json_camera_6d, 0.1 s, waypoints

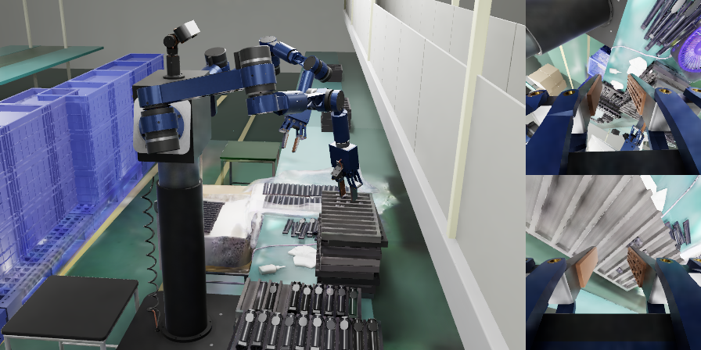R 272 61 1787, 17 84 51, -63 -30 71, 40. L 94 -101 2003, -25 94 -21, 89 32 33, 34. Camera 928, 0 -94 -34
{"right": {"position": [0.272, 0.061, 1.787], "rotation": [-0.753, 0.445, -0.485, -0.635, -0.298, 0.713], "gripper": 0.040}, "left": {"position": [0.094, -0.101, 2.003], "rotation": [-0.383, 0.105, 0.918, 0.888, 0.315, 0.335], "gripper": 0.034}}

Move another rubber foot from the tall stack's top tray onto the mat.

{"right": {"position": [0.272, 0.047, 1.856], "rotation": [-0.769, 0.435, -0.469, -0.613, -0.293, 0.734], "gripper": 0.042}, "left": {"position": [0.094, -0.101, 2.003], "rotation": [-0.379, 0.109, 0.919, 0.890, 0.313, 0.330], "gripper": 0.036}}
